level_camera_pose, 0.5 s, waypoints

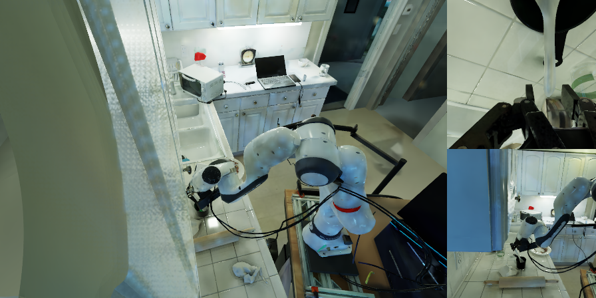R -170 907 649, -37 83 41, -74 1 -67, 33. Camera 1012, 0 69 72, 100 0 0
R458727412463583541426501433033

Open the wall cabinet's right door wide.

R460713409462583540429501430032
